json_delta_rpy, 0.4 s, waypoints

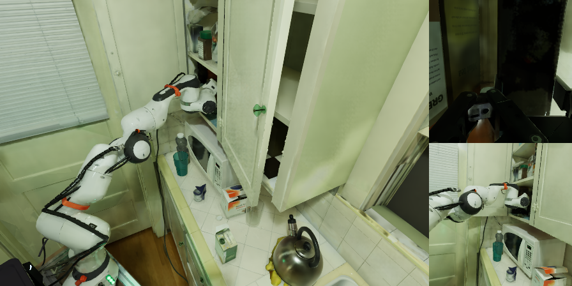R 931 223 477, 68 73 -4, -73 68 0, 59. Camera -77 -654 1006, 64 49 -59, 61 -79 1

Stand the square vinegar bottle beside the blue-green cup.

{"arm": {"position": {"x": -43.0, "y": -32.1, "z": 7.5}, "rotation": {"roll": 0.1, "pitch": -0.5, "yaw": -6.7}, "grip": 0.24}}
